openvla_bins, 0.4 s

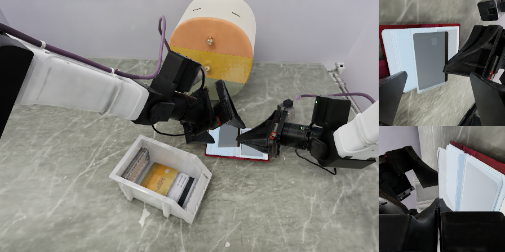R 130 27 588, -86 -18 48, 25 68 69, 1. L 86 11 580, 71 13 69, 68 -39 -62, 91. Camera 501, 3 -66 -75

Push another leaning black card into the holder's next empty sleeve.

128 128 127 129 126 128 0 128 129 128 128 128 128 254
